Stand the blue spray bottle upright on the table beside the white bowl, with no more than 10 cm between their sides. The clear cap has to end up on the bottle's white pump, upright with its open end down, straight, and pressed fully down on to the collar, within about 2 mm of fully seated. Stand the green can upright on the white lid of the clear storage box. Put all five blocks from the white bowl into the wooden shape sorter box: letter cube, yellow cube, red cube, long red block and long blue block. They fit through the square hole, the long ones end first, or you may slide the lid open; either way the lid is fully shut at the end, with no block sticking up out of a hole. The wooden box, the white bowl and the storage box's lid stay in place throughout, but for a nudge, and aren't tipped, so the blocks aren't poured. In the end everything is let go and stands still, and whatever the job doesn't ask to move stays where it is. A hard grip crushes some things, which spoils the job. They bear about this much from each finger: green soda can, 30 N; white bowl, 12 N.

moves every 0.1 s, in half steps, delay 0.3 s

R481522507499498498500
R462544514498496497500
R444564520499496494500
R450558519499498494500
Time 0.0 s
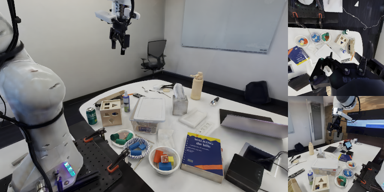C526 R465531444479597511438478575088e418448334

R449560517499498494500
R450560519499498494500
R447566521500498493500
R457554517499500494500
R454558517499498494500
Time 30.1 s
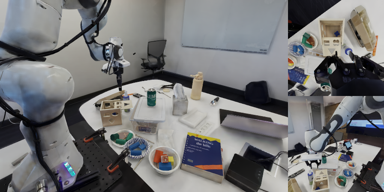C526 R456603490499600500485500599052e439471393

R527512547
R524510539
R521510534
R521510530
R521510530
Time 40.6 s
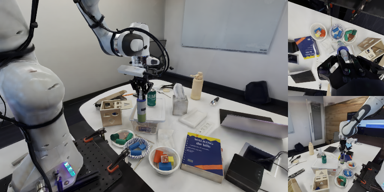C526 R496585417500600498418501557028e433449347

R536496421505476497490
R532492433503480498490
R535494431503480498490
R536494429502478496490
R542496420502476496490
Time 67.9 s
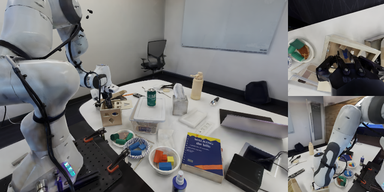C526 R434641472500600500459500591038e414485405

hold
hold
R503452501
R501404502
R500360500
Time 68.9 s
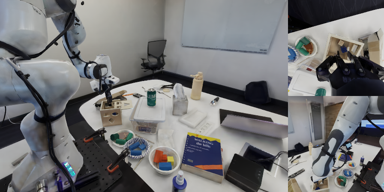C526 R435623473498600500458499591038e414475397

R564490409497516495500
R546500437499512494500
R549500446500510493500
R556498449503510493500
R566498443503512493500
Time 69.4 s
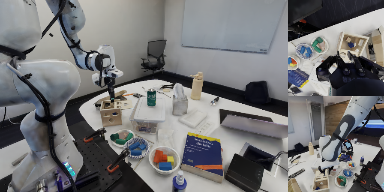C526 R445611458497600497466502594038e418462384

R557496456503508493500
R559494454503508493500
R561492453505508492500
R568494447505508492500
R558494457503506493500
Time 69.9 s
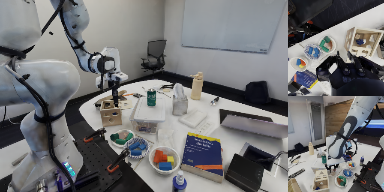C526 R454612446497600495473504596038e422460380

R561494453503506493500
R565492453503508493500
R573494446503508493500
R561494458505506492500
R564494456505506492500
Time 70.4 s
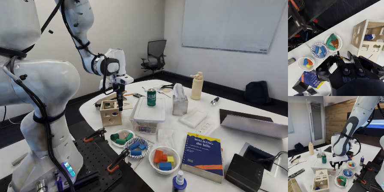C526 R463613435497600494480505598038e426458377

R566492455505508492500
R573494446503508493500
R564492459503506493500
R567492456502506492500
R569492455502508492500
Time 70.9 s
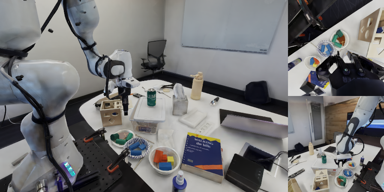C526 R472613424497600494485506599038e429457374

R575494447502508492500
R566494459504506491500
R570496457504506491500
R572498453504506491500
R579500445502506492500
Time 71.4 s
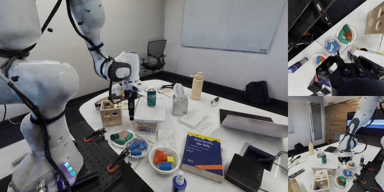C526 R482614412496600493493507599038e434456371

R570498457502506492500
R573502455502506492500
R577508453502506492500
R583512444502506492500
R574514457501506490500
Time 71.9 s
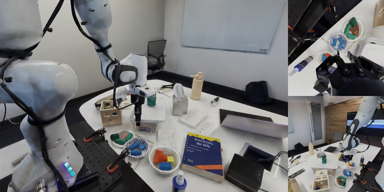C526 R490614402496600493497507600038e438456369

R575520454499504491500
R578526455498504489500
R585532448496504490500
R580528458496504490500
R583532456496502490500
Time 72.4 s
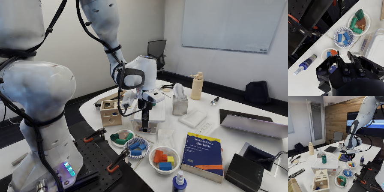C526 R500615390495600494502506600038e443456368

R585536455496502490500
R589542450496502490500
R580538458496502490500
R576538463498500492500
R569536472498498492500
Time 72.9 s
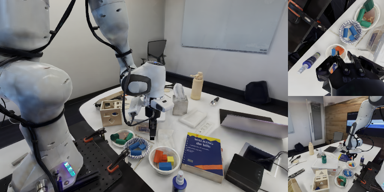C526 R509619380496600494505506600038e450459369

R565534476498498492500
R560532480498500492500
R555530483496500493500
R550526486496500493500
R548524490496498490500
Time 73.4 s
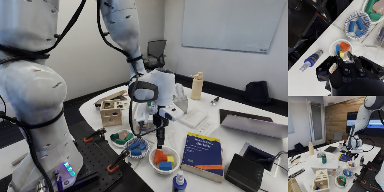C526 R516624372496600494505506600038e458463370

R544524492498498492500
R544522492498500492500
R543522490498500492500
R542520493498500492500
R538518498498500492500
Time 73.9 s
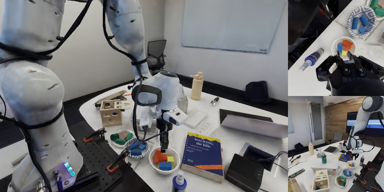C526 R519626368496600494505506600038e462465370

R533516501498500492500
R533514503498500492500
R531514504498498492500
R531512504498498492500
R527512502497500495500
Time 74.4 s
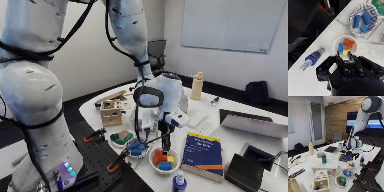C526 R521627367496600494506506600038e464466370

R518510498
R509506499
R504502500
hold
R498496501
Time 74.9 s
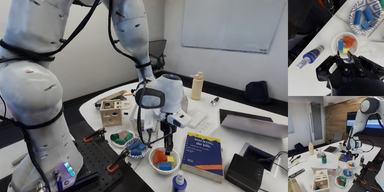C526 R524629367499600493505507600038e465468372

R497496502
R497496502
R497496502
R497496502
R496496500
R497496502
R496496500
R488524500500498500500
R483554499
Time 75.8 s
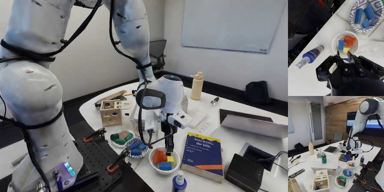C526 R525629367499600492506508600038e466469372

R482560497
R487576489497494499500
R491582485497492499500
R500568488497494499500
R505566490498494501500
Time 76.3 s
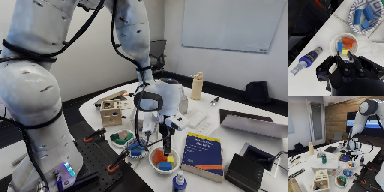C526 R523633369499600494507506600038e469471372

R509562492
R510560494
R509548495
R507546493
R506540494
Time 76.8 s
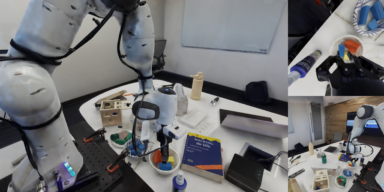C526 R521642367499600493506507600038e475478373

R506538494
R506538494
R506538494
R506538494
R503536493
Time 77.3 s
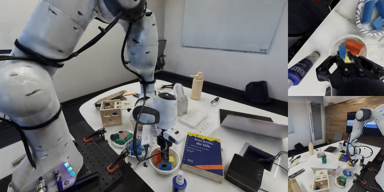C526 R521648367499600493506507600038e480482372

R503530493
R503524493
R504520495
R502518496
R502516496
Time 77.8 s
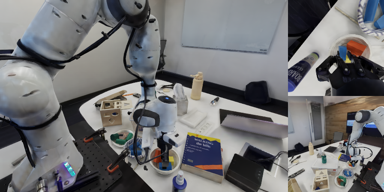C526 R522651367499600493506507600038e483485372

R501512497
R501506497
hold
hold
R501496502
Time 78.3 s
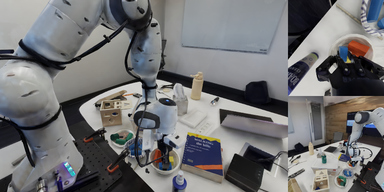C526 R522654366499600493504507600038e484487372

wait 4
R497496499
R497496499
hold
R498496501500500500462
R498496501500500500462
R498496501500500500465
R497496499500500500470
R497496499500500500470
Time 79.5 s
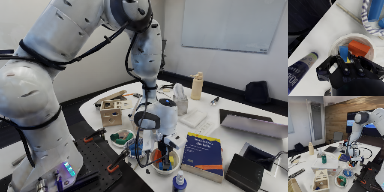C526 R522654366499600492503508600032e484488372

R497496499500500500470
hold
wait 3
R500456500
R501414502
R494370509
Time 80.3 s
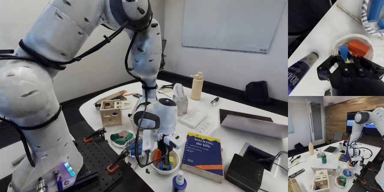C526 R522654366500600493503507600030e483487372

R480340521
R457332545
R438336559498502504490
R424372568496502505490
R418406569496504505490
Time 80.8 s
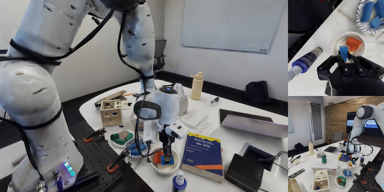C526 R524638366501600492503508600030e472476373

R423434566495504503490
R446458542495504503490
R453472543494502501490
R455480549493502500490
R452482560491502501490
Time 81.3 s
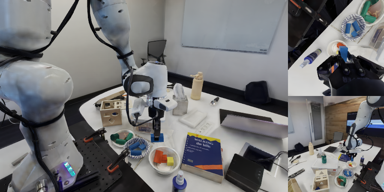C526 R513619379500600491503509600030e449460372

R462484554493502500490
R462486556493504500490
R462488556490504499490
R457488564490504499490
R468488555492502498490
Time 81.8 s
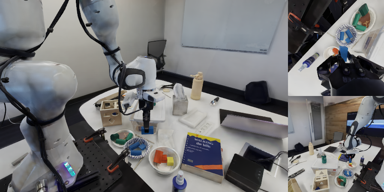C526 R501616390499599488504512599030e440457371

R469488561492502498490
R470488563492502498490
R465488573490504499490
R475488562491502496490
R471490567491502496490
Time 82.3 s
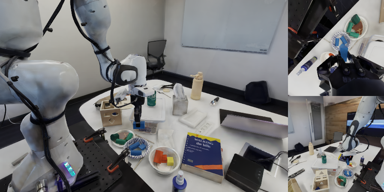C526 R490615400498599485505515599030e435457373

R469492568488502496490
R464494576488502496490
R476496564488502496490
R477498566487502494490
R475500567487502494490
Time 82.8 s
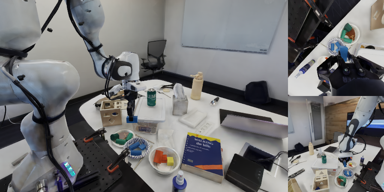C526 R480614412496599483506517598030e430457374

R471502574486502492490
R479502565487502494490
R476504568486502492490
R473506571486502492490
R465504580487504494490
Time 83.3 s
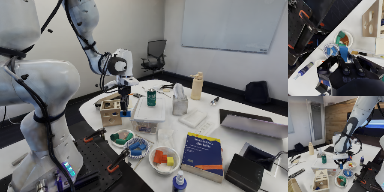C526 R470613423495598481506520598030e426458377

R473506571487504494490
R469508573487504494490
R468508574487504494490
R461508582487504494490
R468510571490504495490
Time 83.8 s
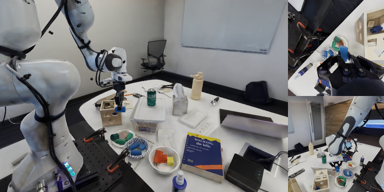C526 R461612434495597477506524597030e422461381

R466510575490504495490
R463512577490504495490
R458510580487504494490
R464512571490504495490
R468512567490504495490
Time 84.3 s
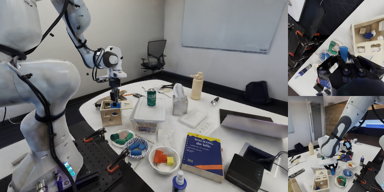C526 R453611445495596474506527596030e419464386

R476514560490504495490
R479514553490504495490
R483512548490504495490
R486514542491504494490
R490514537491504494490
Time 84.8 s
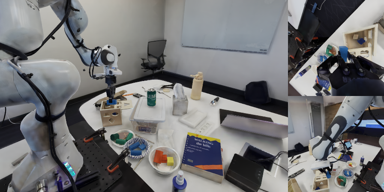C526 R443611456495595470506530595030e415469391

R491514531492504495490
R492512529492504495490
R493512528492504495490
R493512528492504495490
R496512524494504494490
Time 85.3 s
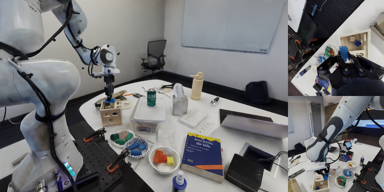C526 R440611461495595469507532595030e414472394

R498514520494504494490
R501514513494504494490
R502512511494504494490
R504512510494504494490
R504512510495504496490
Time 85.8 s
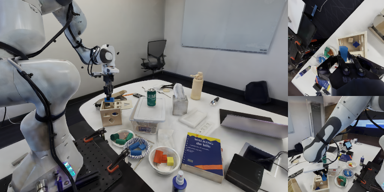C526 R438611464495595468507532594030e413473396

R504510510495502496490
R504508507
R505506504
R504502502
R503498498
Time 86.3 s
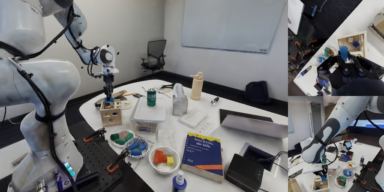C526 R438612465496594466509534594030e413475397

R502494496
R502494496
R501494497
R501494497
R498496497
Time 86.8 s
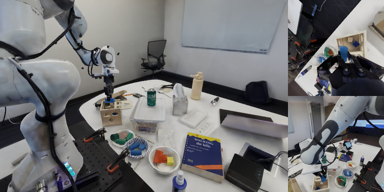C526 R438613465497594466510535593030e412476398

R498496497
R498496497
R498496497
R500496496
R480520498
R462544500
R456552501
R465576505
R482590509
R496594509
R503578512
